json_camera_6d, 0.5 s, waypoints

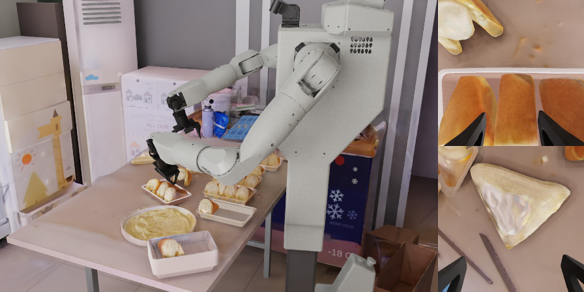R -135 -27 2274, 35 84 42, -89 44 -14, 88. L -205 142 2015, 19 73 66, 59 45 -67, 49. Camera 903, 0 -94 -34
{"right": {"position": [-0.135, -0.027, 2.274], "rotation": [0.301, 0.320, -0.898, -0.888, 0.437, -0.142], "gripper": 0.088}, "left": {"position": [-0.205, 0.142, 2.015], "rotation": [0.785, -0.514, 0.345, 0.591, 0.455, -0.667], "gripper": 0.049}}

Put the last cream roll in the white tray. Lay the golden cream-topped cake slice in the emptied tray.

{"right": {"position": [-0.119, 0.009, 2.291], "rotation": [0.304, 0.320, -0.897, -0.884, 0.446, -0.141], "gripper": 0.090}, "left": {"position": [-0.184, 0.071, 1.953], "rotation": [0.748, -0.527, 0.403, 0.647, 0.444, -0.620], "gripper": 0.065}}
